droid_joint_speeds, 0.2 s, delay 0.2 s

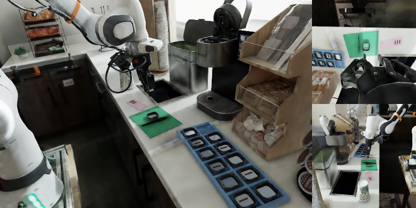R joints 4 -8 13 -144 -1 142 20, 461 136 120, 12 -1 -99, 4 100 0, 50. Camera 193 -551 468, 34 80 -49, 89 -44 -9

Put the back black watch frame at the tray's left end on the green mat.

done
